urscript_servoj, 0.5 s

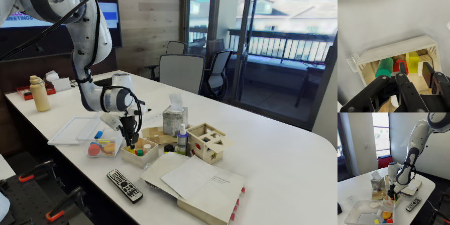R joints -6 45 10 -118 -28 161 36, 555 69 84, 0 -2 -100, 16 99 -2, 31. Camera 41 -599 649, 69 58 -43, 64 -77 -1
servoj([-0.1071, 0.7851, 0.1818, -2.0595, -0.4945, 2.8104, 0.6356])
rq_move(166)

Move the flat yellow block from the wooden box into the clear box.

servoj([-0.0899, 0.8457, 0.1616, -2.0188, -0.5040, 2.8344, 0.6328])
rq_move(167)
